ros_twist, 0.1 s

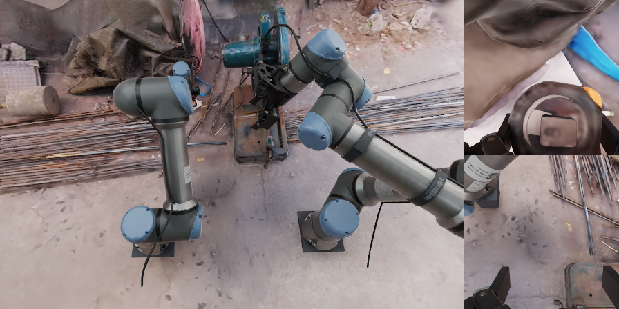R 281 -47 530, 0 50 -87, 100 -1 0, 87. L 744 248 49, 25 6 -97, 26 -97 1, 77. Camera -196 35 1200, 46 -2 -89, -3 -100 1

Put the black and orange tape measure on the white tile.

right_twist: {linear: {x: 0.000, y: 0.000, z: 0.000}, angular: {x: 0.00, y: 0.00, z: 0.00}}
right_gripper: {position: 0.088}
left_twist: {linear: {x: -0.001, y: 0.000, z: -0.040}, angular: {x: 0.00, y: 0.00, z: 0.00}}
left_gripper: {position: 0.037}
